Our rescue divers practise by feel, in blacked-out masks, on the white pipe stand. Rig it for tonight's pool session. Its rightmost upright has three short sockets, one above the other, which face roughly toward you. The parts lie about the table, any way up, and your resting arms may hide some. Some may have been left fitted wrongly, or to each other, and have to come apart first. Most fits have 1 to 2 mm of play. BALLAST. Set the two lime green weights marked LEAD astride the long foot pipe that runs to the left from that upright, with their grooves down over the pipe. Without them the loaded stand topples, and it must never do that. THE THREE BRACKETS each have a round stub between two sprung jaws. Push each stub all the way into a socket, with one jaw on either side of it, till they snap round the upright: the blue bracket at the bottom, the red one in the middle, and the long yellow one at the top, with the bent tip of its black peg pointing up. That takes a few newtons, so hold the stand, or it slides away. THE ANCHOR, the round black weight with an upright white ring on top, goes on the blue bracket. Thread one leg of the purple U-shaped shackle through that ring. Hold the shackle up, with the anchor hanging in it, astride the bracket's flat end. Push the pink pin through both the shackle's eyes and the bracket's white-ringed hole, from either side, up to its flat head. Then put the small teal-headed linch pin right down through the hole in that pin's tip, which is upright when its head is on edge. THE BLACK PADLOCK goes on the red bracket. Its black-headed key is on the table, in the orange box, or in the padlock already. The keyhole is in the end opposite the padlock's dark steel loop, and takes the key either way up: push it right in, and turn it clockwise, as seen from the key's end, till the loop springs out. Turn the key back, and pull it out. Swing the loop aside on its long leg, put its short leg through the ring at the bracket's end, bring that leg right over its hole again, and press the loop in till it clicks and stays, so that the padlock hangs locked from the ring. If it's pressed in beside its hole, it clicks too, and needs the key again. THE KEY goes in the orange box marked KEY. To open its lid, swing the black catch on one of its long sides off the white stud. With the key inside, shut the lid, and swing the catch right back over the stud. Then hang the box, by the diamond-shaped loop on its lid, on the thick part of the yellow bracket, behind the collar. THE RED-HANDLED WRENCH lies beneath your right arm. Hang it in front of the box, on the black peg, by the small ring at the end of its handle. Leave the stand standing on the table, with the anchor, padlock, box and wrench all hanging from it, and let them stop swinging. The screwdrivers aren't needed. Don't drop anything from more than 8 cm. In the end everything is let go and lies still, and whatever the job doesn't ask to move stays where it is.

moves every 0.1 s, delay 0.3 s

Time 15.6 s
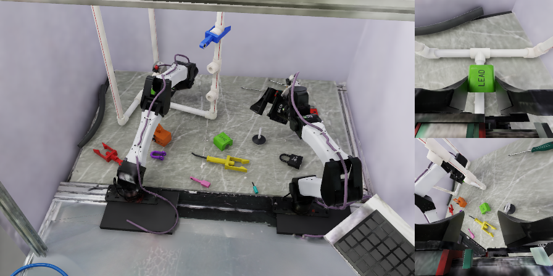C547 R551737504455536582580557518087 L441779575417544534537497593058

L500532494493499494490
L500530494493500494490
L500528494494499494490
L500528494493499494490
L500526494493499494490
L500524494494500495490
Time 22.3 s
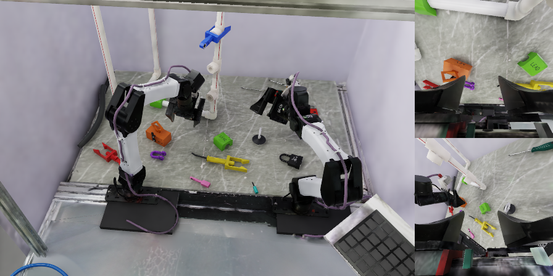C547 R551737504455537582580557518087 L481767517504591542595509471084

L544508497502523494500
L545510497501522494500
L543510497501520494500
L544510497501519494500
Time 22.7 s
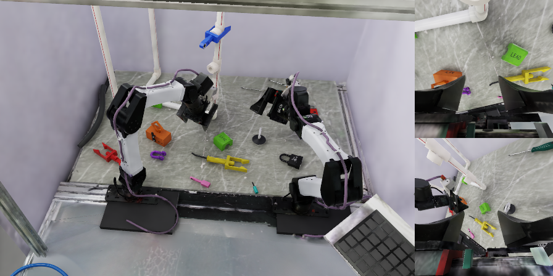C547 R551737504455537582580557518087 L494767513520590539585504447084

L543508497501518494500
L541505499501516494500
L537502502502513494500
L534499505502511493500
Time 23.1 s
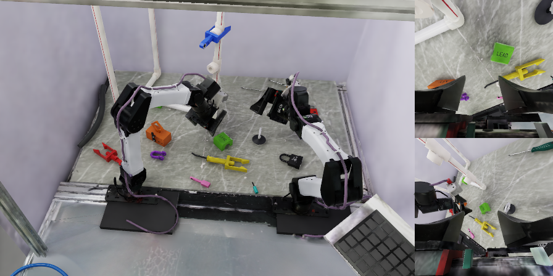C547 R551737504455537582580557518087 L502770510527590534575503434084

L533497506503509493500
L531496506503508493500
L530497506503508493500
L530497505502508493500
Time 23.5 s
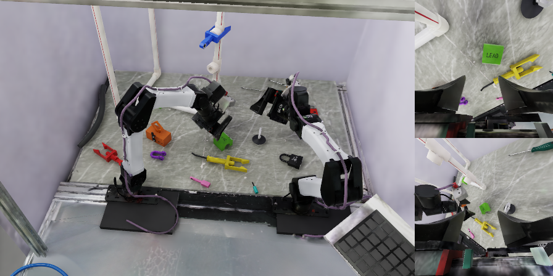C547 R551737504455537582580557518087 L506772508531590531569501427084

L530498506502508494500
L527497507502506494500
L524497507502505494500
L521496507502504494500
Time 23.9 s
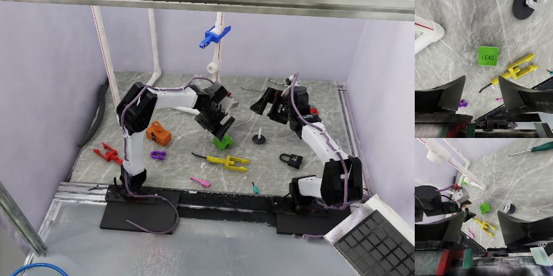C547 R551737504455537582580557518087 L509772507533590529565501424084

L520496508502504494500
L520496508502503494500
L520496508502503494500
L518497507502503495500
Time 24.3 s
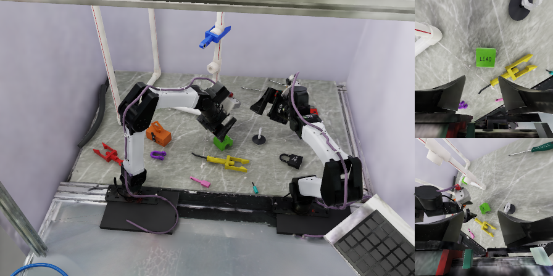C547 R551737504455537582580557518087 L510773507534590529564501423084

L512498505501502497500
L507499502
L502499500
hold
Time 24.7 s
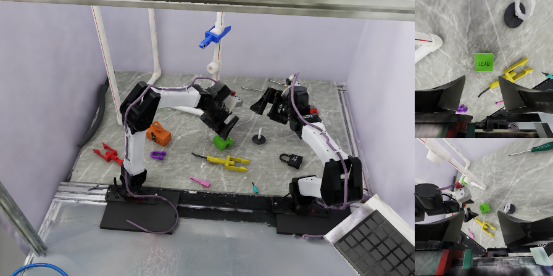C547 R551737504455537582580557518087 L515772509538588529562499422084

hold
L498501499
hold
hold
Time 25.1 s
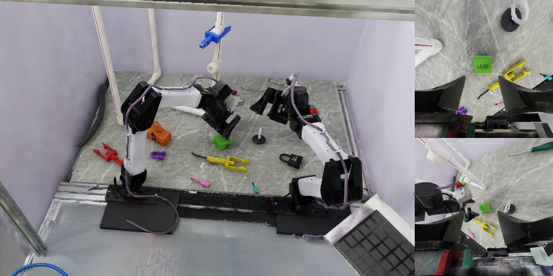C547 R551737504455537582580557518087 L516772509539587529562499421084

L498501500
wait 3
L501511501
L504519502
L505522502
L505524502
L503522502
L502521501
L500519500
L499518500
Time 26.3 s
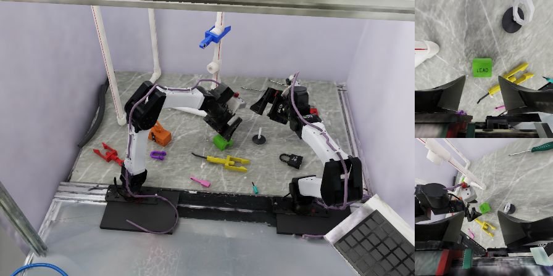C547 R551737504455537582580557518087 L518776510539587529561499421084

L499517500
L499517500
L499518499
L498518499
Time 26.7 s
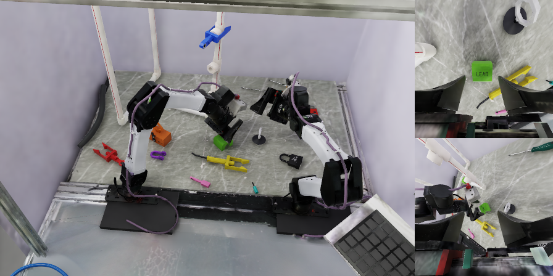C547 R551737504455537582580557518087 L519779511540587529561499421084

L497515498
L497513498
L496510497
L496510497
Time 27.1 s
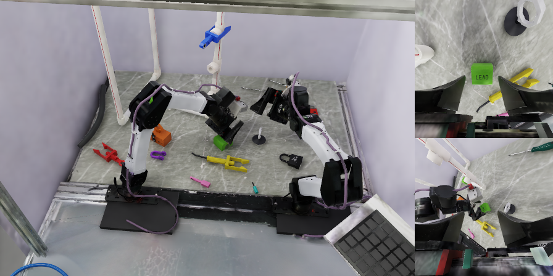C547 R551737504455537582580557518087 L520782511540587529562499421084

L495510497
L495510497
L496509497
L498505498
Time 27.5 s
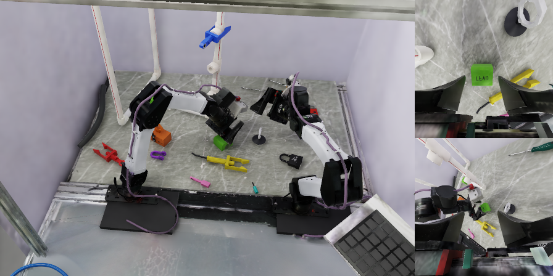C547 R551737504455537582580557518087 L520782512540587530562499421084

hold
hold
hold
hold
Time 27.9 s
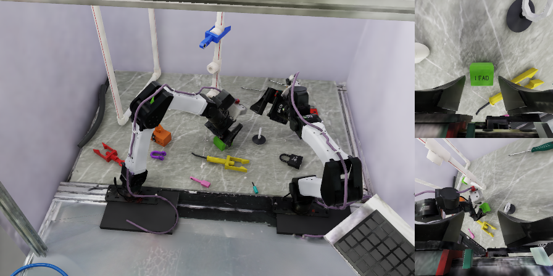C547 R551737504455537582580557518087 L519785511539588529561499421084

hold
L499500500500499500460
L499500500500499500460
L500499500500499500460
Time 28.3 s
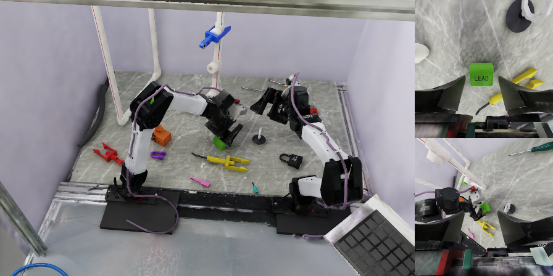C547 R551737504455537582580557518087 L519784511539587529561499421084

L500499500500499500460
L500499500500499500460
L500499500500499500460
hold
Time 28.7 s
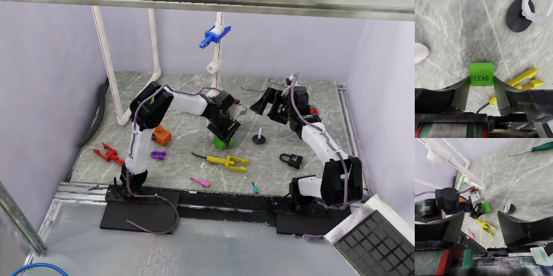C547 R551737504455537582580557518087 L519785511539587529561499421056

hold
hold
hold
L500481500
